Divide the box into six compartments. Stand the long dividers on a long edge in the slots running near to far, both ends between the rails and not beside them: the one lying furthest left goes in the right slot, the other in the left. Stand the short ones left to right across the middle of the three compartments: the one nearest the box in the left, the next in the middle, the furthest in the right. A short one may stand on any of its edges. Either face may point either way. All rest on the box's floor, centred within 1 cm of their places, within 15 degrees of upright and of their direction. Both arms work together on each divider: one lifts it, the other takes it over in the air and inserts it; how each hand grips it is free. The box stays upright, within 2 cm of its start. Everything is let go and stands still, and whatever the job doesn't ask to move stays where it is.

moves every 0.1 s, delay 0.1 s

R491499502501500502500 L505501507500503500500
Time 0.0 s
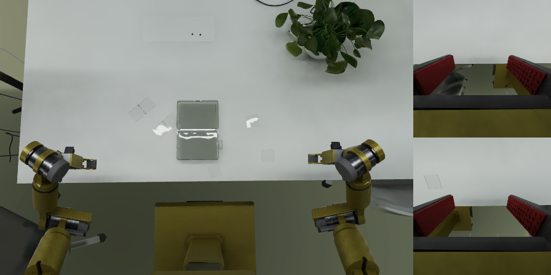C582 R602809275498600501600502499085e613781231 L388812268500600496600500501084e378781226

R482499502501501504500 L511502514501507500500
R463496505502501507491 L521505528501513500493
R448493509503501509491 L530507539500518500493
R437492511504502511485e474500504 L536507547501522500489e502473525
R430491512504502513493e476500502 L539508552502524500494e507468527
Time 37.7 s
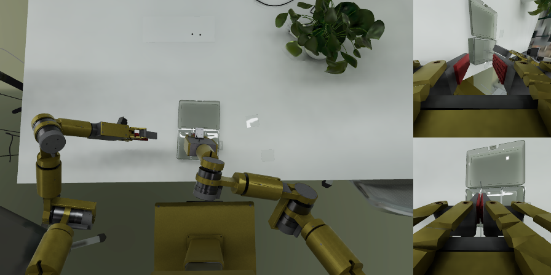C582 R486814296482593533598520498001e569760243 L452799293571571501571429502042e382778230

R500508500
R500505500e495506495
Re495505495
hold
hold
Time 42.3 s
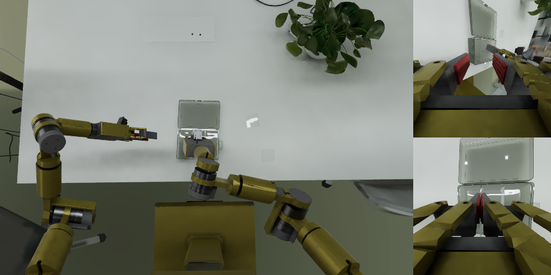C582 R486822296485593533599517498001e566764240 L452799293571571501571429502041e382778230

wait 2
R500499500
R500497500
R500494500
R499492500500500501500
R499493501
R500495501
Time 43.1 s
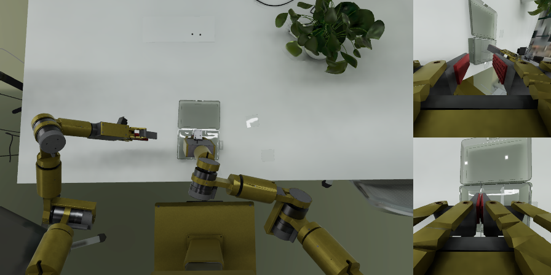C582 R486820296484593533598517498001e566764240 L452799293571571501571429502041e382778230

R500499500
R500502500
R500503500
R500503500
R500503500
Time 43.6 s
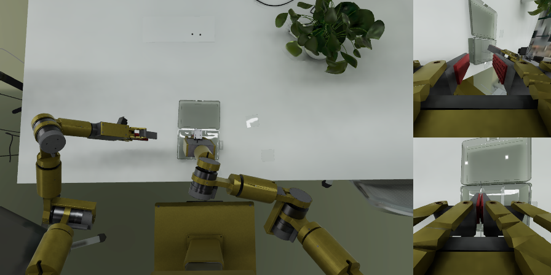C582 R486820296484593533598518498001e566764240 L452799293571571501571429502041e382778230

R500503500
R500502500
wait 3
R500501500
R501502501500500499500
R501502501
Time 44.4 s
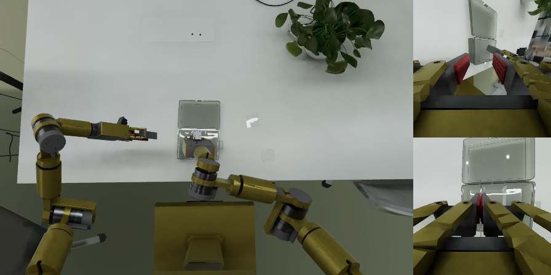C582 R485821296484593533598518498001e566764240 L452799293571571501571429502041e382778230

R501502501
R501502501
R501502501501500499500
R501502500
R500502500
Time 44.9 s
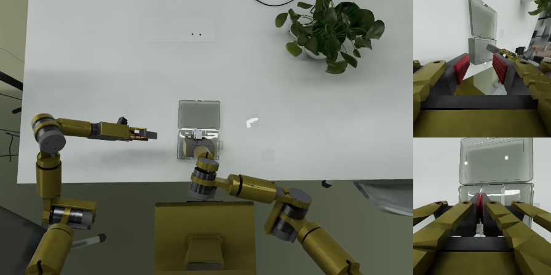C582 R486822296485593534599517499001e566764240 L452799293571571501571429502041e382778230

R500502500
R500503500
R500503500
R500503500
hold
